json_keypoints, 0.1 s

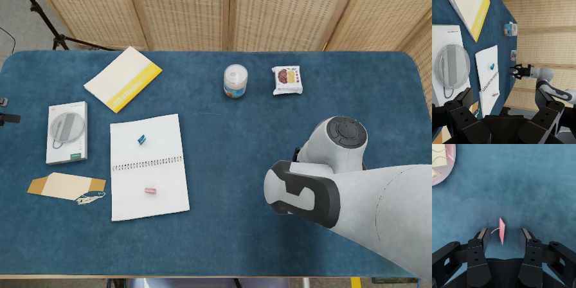R 461 -221 26, 0 0 -100, -98 -20 0, 44. L 551 536 158, 7 -96 -26, 2 -26 97, 85. Camera 234 -14 824, 37 3 -93, 7 -100 -1
{"right": {"points": [460.9, -221.4, 146.3, 492.4, -214.9, 26.3, 429.6, -228.0, 26.3]}, "left": {"points": [542.4, 652.0, 188.5, 552.4, 522.9, 208.4, 550.1, 549.8, 106.9]}}

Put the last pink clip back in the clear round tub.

{"right": {"points": [465.7, -222.0, 142.0, 497.4, -215.5, 22.1, 434.8, -228.4, 21.9]}, "left": {"points": [542.4, 652.0, 188.5, 552.5, 523.0, 208.3, 550.1, 549.8, 107.0]}}
